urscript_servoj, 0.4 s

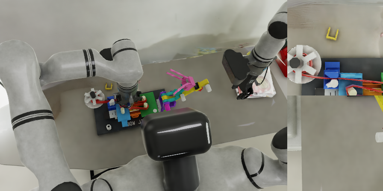R joints 42 45 -116 -101 98 91 -52, 281 -317 133, 0 -1 -100, 100 2 0, 36. L joints -94 -75 146 95 88 79 -267, 321 60 116, 17 0 -98, 1 -100 0, 13. Camera -61 85 870, 47 -9 -88, -20 -98 0
servoj([0.7285, 0.7909, -2.0198, -1.7705, 1.7075, 1.5907, -0.9034]) # right
rq_move(105) # right
servoj([-1.6341, -1.3175, 2.5502, 1.6640, 1.5304, 1.3761, -4.6588]) # left
rq_move(200) # left

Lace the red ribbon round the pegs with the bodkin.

rq_move(110) # right
servoj([-1.6283, -1.3136, 2.5533, 1.6675, 1.5341, 1.3752, -4.6591]) # left
rq_move(255) # left
